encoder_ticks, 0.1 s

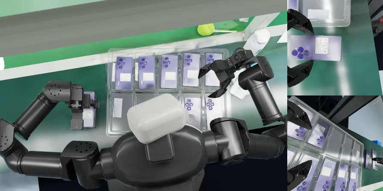R joints 10 -49 -3 -109 1 4 98, 257 -263 113, -27 61 -75, 96 24 -15, 92. L joints -41 71 -63 -115 -42 -53 -69, 267 275 68, -5 2 -100, 17 98 1, 78. Camera 11 47 1700, 16 -3 -99, -17 -99 0
2167,1493,2018,808,2059,2091,3161,92,1584,2855,1335,736,1570,1449,1259,78

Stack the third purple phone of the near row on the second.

2117,1487,2109,804,2107,2002,3159,92,1584,2855,1335,736,1570,1449,1259,64
